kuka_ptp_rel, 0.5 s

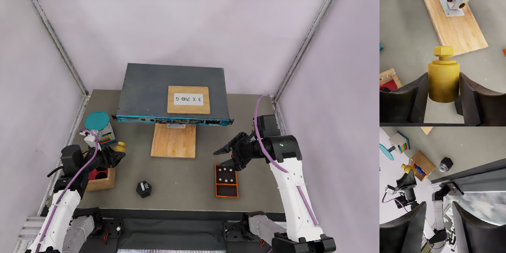R joints 9 64 80 -78 -29 62, 193 -167 298, 31 54 -78, -63 -50 -59, 42. L joints 8 44 24 -6 37 -7, 267 241 167, 80 -49 -34, -36 -86 37, 46. Camera -140 -46 964, 57 -1 -82, 2 -100 3

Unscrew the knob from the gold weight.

R: PTP_REL {A1 0.17, A2 0.03, A3 0.01, A4 -0.04, A5 0.04, A6 0.14}
R: GRIP(42.3)
L: PTP_REL {A1 -25.80, A2 13.04, A3 -4.34, A4 30.17, A5 -2.01, A6 -0.03}
L: GRIP(0.0)
